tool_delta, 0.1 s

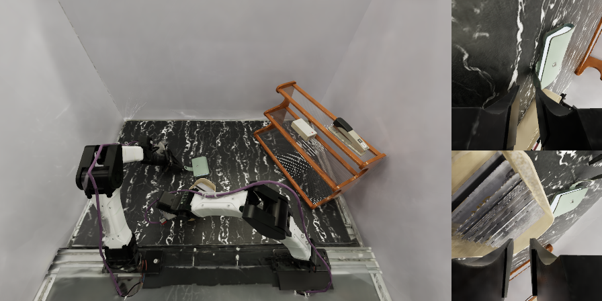R -113 750 348, -11 80 59, -43 -57 70, 21. L -213 787 507, 71 63 31, 58 -77 24, 19. Camera 812, 1 79 62, 100 -1 0

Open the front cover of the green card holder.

R500500500 L519515505498507502499
